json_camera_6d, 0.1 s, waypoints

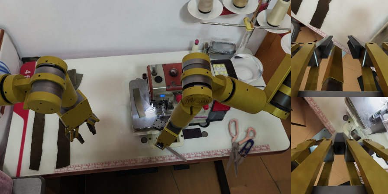R 48 157 897, -16 42 89, 50 -75 44, 0. L -195 127 884, 1 50 86, 75 -58 33, 36. Camera 986, 0 -50 -86
{"right": {"position": [0.048, 0.157, 0.897], "rotation": [-0.852, -0.516, 0.088, 0.497, -0.746, 0.444], "gripper": 0.000}, "left": {"position": [-0.195, 0.127, 0.884], "rotation": [-0.666, -0.642, 0.379, 0.746, -0.578, 0.331], "gripper": 0.036}}

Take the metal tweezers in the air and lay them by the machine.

{"right": {"position": [0.116, 0.184, 0.946], "rotation": [-0.761, -0.628, 0.165, 0.635, -0.667, 0.391], "gripper": 0.026}, "left": {"position": [-0.196, 0.127, 0.885], "rotation": [-0.670, -0.639, 0.379, 0.742, -0.584, 0.329], "gripper": 0.036}}
